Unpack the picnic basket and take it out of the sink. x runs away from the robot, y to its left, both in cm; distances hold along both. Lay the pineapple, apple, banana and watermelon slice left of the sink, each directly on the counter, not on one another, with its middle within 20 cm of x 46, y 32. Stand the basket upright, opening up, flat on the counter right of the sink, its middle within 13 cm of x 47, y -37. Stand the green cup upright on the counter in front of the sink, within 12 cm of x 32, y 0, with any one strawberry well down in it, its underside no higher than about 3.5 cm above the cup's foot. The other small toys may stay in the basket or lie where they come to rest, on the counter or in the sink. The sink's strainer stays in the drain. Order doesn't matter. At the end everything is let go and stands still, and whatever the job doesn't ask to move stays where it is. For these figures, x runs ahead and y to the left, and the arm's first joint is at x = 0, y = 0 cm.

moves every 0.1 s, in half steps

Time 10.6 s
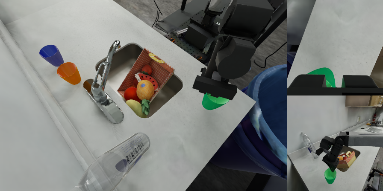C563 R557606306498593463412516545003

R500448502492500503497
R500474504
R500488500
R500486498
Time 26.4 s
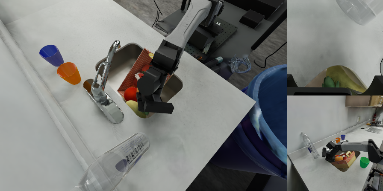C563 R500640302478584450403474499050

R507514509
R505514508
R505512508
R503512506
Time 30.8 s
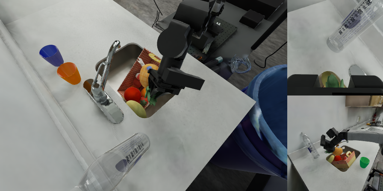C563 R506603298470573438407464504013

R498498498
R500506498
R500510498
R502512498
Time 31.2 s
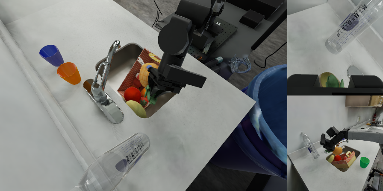C563 R505601298469571437407464505013

R500514500
R502520502
R502520500
R502518500
R500518500
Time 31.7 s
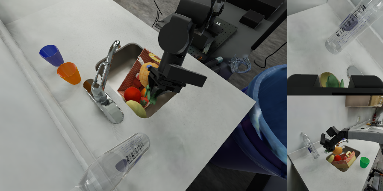C563 R505601298469572437407464505013

R500518500
R500516500
R500510500
R500508500
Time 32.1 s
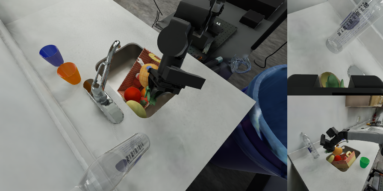C563 R505602298469572438407464504013

hold
hold
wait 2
R521498486498492502490
R542500470496484504490
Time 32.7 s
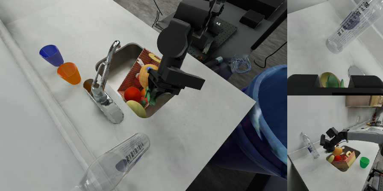C563 R505603297469572437407464504013

R563502457497474506490
R584502453497466508490
R588490446495462508490
R588480452495462508490
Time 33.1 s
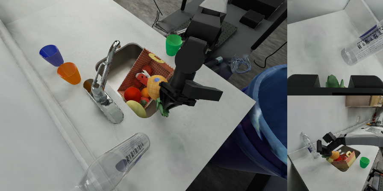C563 R517608289477571433408462491013

R580464449489462511490
R576466449489462513490
R556472471493472509490
R558472469493472509490
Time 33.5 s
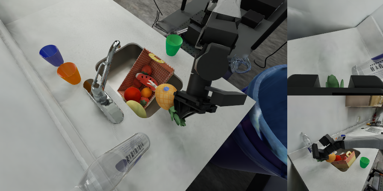C563 R528606280486567427412458478013

R563476463493470511490
R572476454491466511490
R557478463491472509490
R560482455491470509490
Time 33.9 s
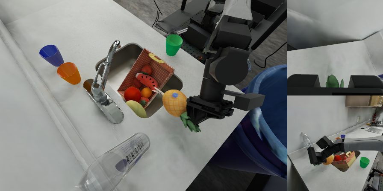C563 R538605275494565424417454468013

R562488451491468511490
R568492446491466511490
R568510450493466511490
R568522454493468509490
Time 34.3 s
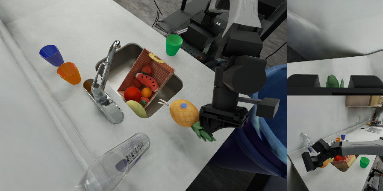C563 R547606267502562421424450458013

R547520468495476506490
R526524478497484506490
R513524485496490504490
R507524487494492504490
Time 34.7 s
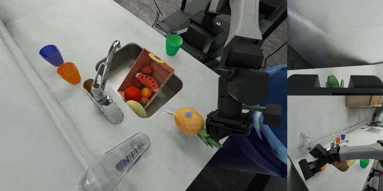C563 R552610263507560420428447454013

R506524496498492504490
R508538505504494502490
R506538505504494502490
R504540506504496500490
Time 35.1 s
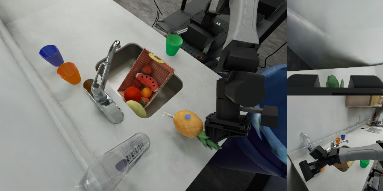C563 R552612262507559420429446455013

R504538506
R506540505504496500490
R507542507504496500490
R505542508506496499490
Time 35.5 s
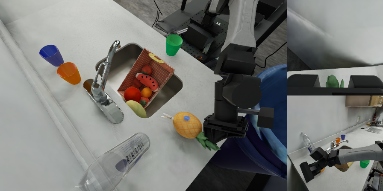C563 R552614262507559419429446455013

R505534508506496499490
R504524506504496500490
R504520506
R506518505
R506518505
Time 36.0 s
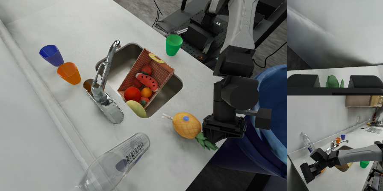C563 R552616262507559420429446454013

R504518506
R504516506504496502540
R504514506504498500540
R502512504502498500535
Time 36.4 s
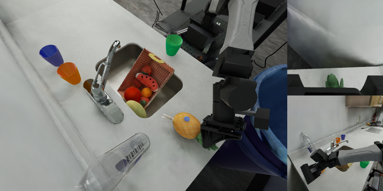C563 R553618263508560420430447453048

R500508504502500500514
hold
R500494498
R500494498
